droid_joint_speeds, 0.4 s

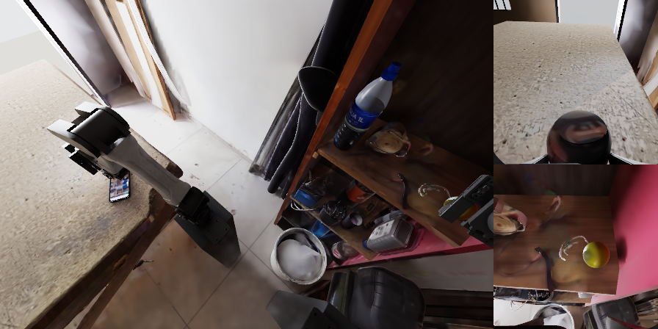R joints 0 72 71 -41 1 -1, 336 -255 329, 74 -2 -67, -1 -100 2, 74. L joints 105 125 49 58 5 2, -116 743 100, -15 94 -30, 99 16 0, 69. Camera -42 17 729, 40 35 -85, 66 -75 0

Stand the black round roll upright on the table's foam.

[0.00, 0.00, 0.00, 0.00, 0.00, 0.00, 0.00, 0.12, 0.68, 0.80, -0.11, -0.10, -0.02, 0.21]
